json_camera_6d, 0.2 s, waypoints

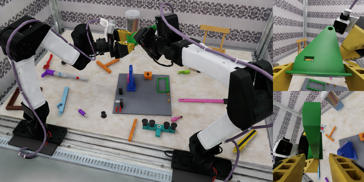R 20 -182 870, -48 -27 84, 62 57 54, 41. L -21 -198 919, 98 -17 -1, 10 62 -78, 84. Camera 755, -1 -71 -70
{"right": {"position": [0.020, -0.182, 0.870], "rotation": [0.621, -0.777, 0.102, 0.623, 0.568, 0.538], "gripper": 0.041}, "left": {"position": [-0.021, -0.198, 0.919], "rotation": [-0.145, -0.762, -0.631, 0.099, 0.623, -0.776], "gripper": 0.084}}

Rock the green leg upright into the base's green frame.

{"right": {"position": [0.017, -0.193, 0.876], "rotation": [0.636, -0.768, 0.075, 0.616, 0.565, 0.549], "gripper": 0.042}, "left": {"position": [-0.021, -0.197, 0.921], "rotation": [-0.139, -0.768, -0.626, 0.101, 0.617, -0.780], "gripper": 0.043}}
